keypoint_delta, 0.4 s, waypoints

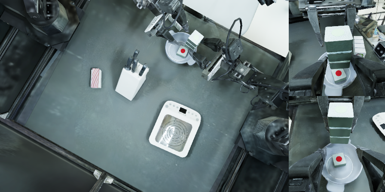R 124 656 261, 73 41 -55, -60 -2 -80, 52. L 171 652 227, -73 29 62, 65 1 76, 37. Camera 784, 0 100 8, 100 0 0

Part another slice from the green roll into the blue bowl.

R490491514505482490495482486 L483501511488497487508499509
